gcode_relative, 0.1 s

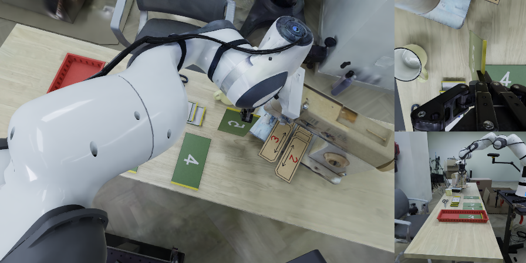R 631 -365 250, 0 0 -100, -100 4 0, 4. Camera 302 -248 910, 34 1 -94, 21 -98 6

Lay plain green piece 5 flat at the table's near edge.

G91 G1 X0.0 Y0.0 Z0.0 A0.0 B0.0 C0.0 S0.0
